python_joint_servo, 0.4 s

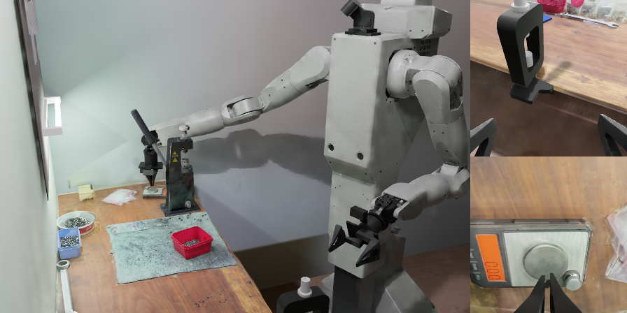R joints -6 -55 -2 52 31 -7 74, 421 -794 57, 1 -1 -100, 76 -65 1, 5. L joints -31 3 2 -125 5 27 0, 445 238 178, 92 -1 -38, -1 -100 2, 89. Torso joints -224. Base. Head -58 50. Camera 1433 884 886, -63 -70 -34, -74 67 0
right.servo_j([-0.099, -0.964, -0.036, 0.902, 0.545, -0.126, 1.297])
right.gripper.move(0.005)
left.servo_j([-0.536, 0.059, 0.034, -2.187, 0.082, 0.473, 0.001])
left.gripper.move(0.089)
torso.move(-0.224)
base.move(0.000, 0.000, 0.000)
head.move(-1.013, 0.865)

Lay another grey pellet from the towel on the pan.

right.servo_j([-0.106, -0.961, -0.030, 0.896, 0.546, -0.128, 1.301])
right.gripper.move(0.000)
base.move(0.000, 0.000, 0.001)
